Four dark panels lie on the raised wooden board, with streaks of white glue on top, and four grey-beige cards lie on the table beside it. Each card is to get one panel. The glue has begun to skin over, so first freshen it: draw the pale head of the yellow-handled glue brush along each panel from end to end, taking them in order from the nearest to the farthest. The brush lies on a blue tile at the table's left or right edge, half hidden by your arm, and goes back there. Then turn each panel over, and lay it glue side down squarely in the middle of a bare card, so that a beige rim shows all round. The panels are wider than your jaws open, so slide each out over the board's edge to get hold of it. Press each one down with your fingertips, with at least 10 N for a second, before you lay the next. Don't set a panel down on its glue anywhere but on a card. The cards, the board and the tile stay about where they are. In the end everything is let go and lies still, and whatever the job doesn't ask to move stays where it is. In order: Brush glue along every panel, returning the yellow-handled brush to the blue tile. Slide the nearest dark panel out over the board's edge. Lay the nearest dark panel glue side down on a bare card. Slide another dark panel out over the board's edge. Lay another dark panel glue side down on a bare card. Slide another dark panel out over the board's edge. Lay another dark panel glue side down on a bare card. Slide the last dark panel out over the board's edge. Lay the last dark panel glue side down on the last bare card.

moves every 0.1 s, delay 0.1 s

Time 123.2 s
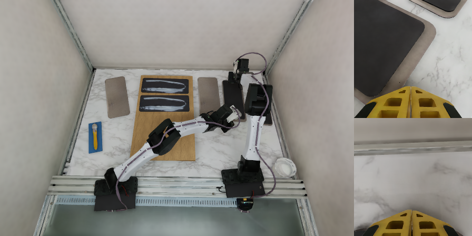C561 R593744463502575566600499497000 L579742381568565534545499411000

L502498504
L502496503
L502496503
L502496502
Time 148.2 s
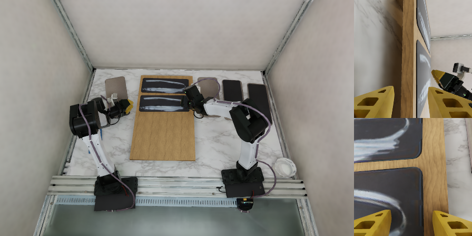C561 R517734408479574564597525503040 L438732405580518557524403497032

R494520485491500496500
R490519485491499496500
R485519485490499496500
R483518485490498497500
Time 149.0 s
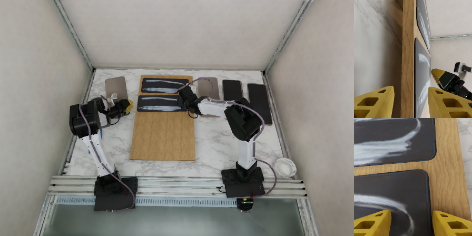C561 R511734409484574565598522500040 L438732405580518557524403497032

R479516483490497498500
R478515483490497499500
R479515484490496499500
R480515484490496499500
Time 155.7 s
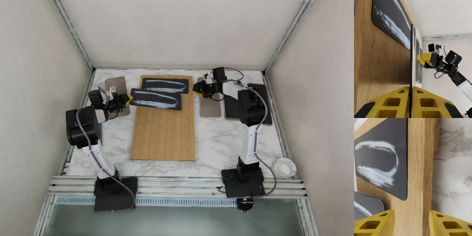C561 R526732425425560529563578502033 L441713405580519557524403498001

R516482507490483539500 L489429501516497515499
R512486505491485533500 L485424499525496521499
R508489504493487528500 L482420498531495526499
R499492499495490520500 L479424497535495531499
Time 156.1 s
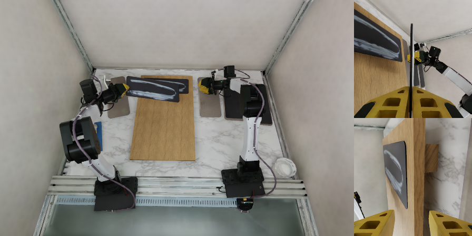C561 R533732433408536519536593500033 L440690404576518562538410479001

R494495497497492514500 L475428497537494534499
R491498494498494509500 L475442498538493537499
R490500496500496506500 L476453497538493539499
R488500497500496505500 L477465497538493541499
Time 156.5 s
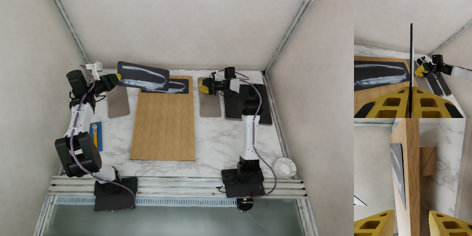C561 R533734434405528515528596499033 L436668402568514572563440451001

R488501496500497505500 L476469498539492543499
R487504494499496505500 L475475498539492545499
R487505492498496504500 L476479498539492547499
R489504490498496504500 L476493497536491549499
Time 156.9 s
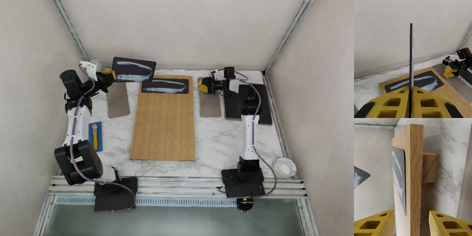C561 R531734436405526516527596503033 L431661400560511579580488441001

R492503490497496504500 L476505497534491551499
R493502490497497504500 L475515498532490552499
R493502489496497504500 L474518499532490553499
R493503489496496503500 L475526499531492554499
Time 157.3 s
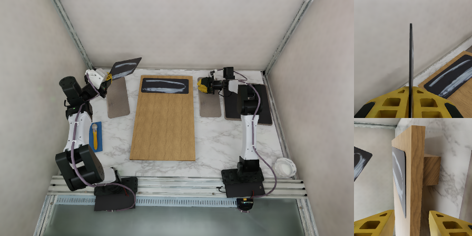C561 R531735437405526516527596504033 L427666398551511585576541449001

R493501489496496503500 L475531499531493555499
R493501489497496503500 L477540498531495555499
R494501489497496503500 L478548497530497555499
R495501490497497503500 L478557498527498552499
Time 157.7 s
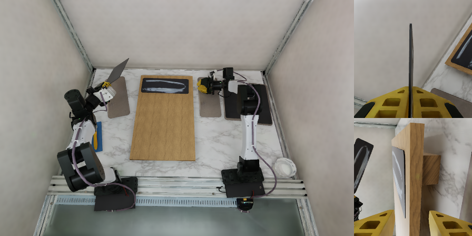C561 R530735436404525516526597503033 L423681396542511590547582467001

R498502492497498502500 L479561498524499548499
R500502495497499501500 L483553499519499538499
L487545499515500530499
L492529500511501519499
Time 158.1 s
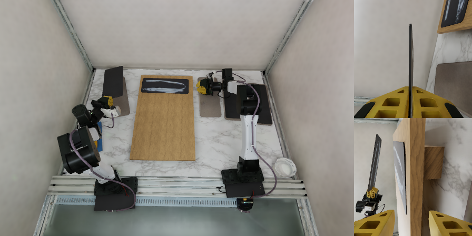C561 R529735434404523513524597502033 L418705394537514592513597480001

L494521500507500511499
L495511501504500506499
L496508501502500502499
L496506501
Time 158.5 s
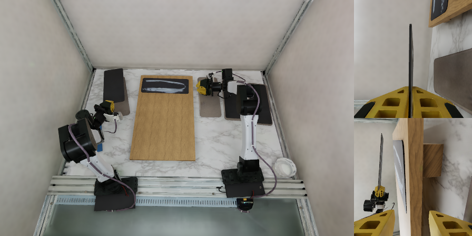C561 R529735433404523512524597500033 L418713394536514592502599485001

R501499502 L497507500
R501499502 L497507500
R500499502 L497506500
R500499502 L497507500
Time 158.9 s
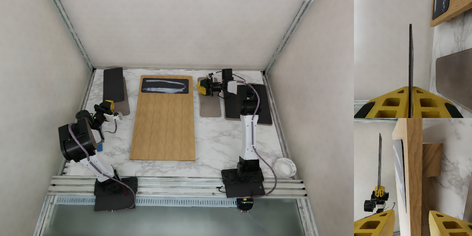C561 R529735433404523512524597500033 L417712394536512592501599486001

R500499502 L497507500
R500499502 L497506500
R500499502 L497503500
R500499502
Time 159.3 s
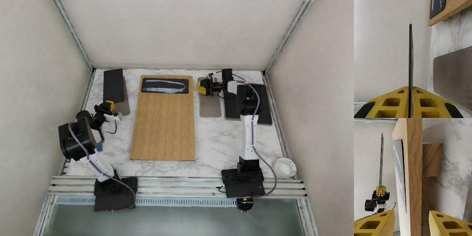C561 R529735433404524512524597500033 L417714394536513592502599485001

R500499502
R500499502
R500499502
R501499502
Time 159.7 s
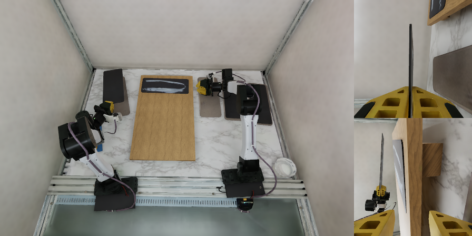C561 R529735433404524512524597500033 L417714394536513592502599485001

R501499502
hold
hold
hold
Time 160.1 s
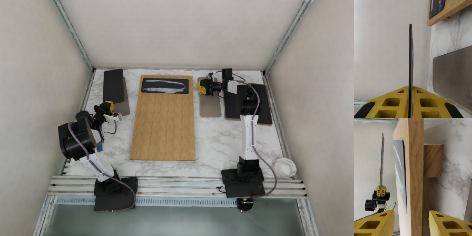C561 R529735434404523512524597501033 L417714394536513592502599485001

hold
L500501501500499501499
L499502502
L499506502499498502499
L499509503499498502499
L498513504498497502499
L497517505497496502499
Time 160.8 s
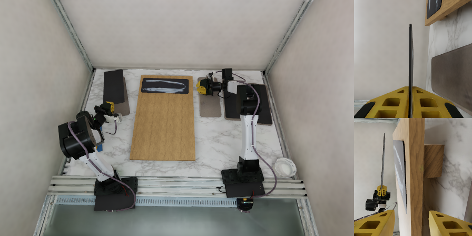C561 R529735434404523512524597501033 L417716394536515592501599484001

L496518506497496502499
L495518507498496502499
L496515507498496501499
L497511506499497501499
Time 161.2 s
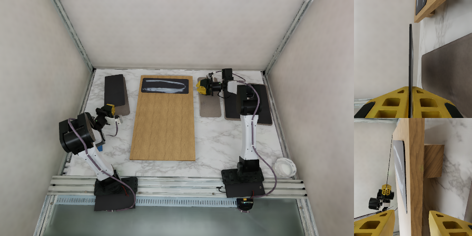C561 R529735434404523512524597501033 L416724395535519592502598479001

L498505505500497501499
L499503504500498500499
L499500504
L499499504
